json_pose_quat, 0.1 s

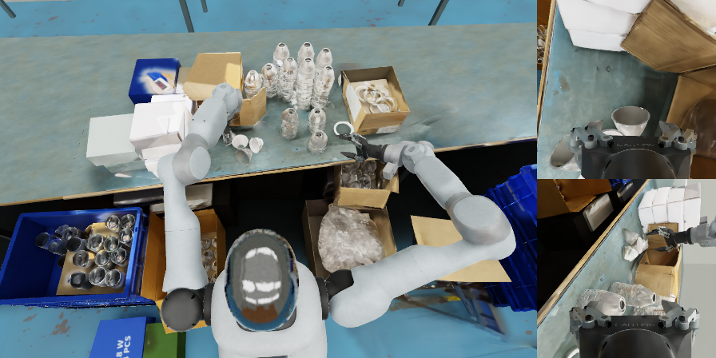R 559 -298 192, 52 74 -43, 26 34 90, 93. L 708 161 82, 17 14 -98, 96 18 19, 93. Camera -48 -19 1166, 44 0 -90, -4 -100 -2
{"right": {"position": [0.559, -0.298, 0.192], "rotation": [0.159, 0.260, 0.803, 0.512], "gripper": 0.093}, "left": {"position": [0.708, 0.161, 0.082], "rotation": [0.021, 0.632, 0.767, 0.109], "gripper": 0.093}}

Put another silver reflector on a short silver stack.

{"right": {"rotation": [0.158, 0.260, 0.803, 0.512], "gripper": 0.094}, "left": {"position": [0.711, 0.161, 0.069], "rotation": [0.010, 0.621, 0.774, 0.121], "gripper": 0.094}}
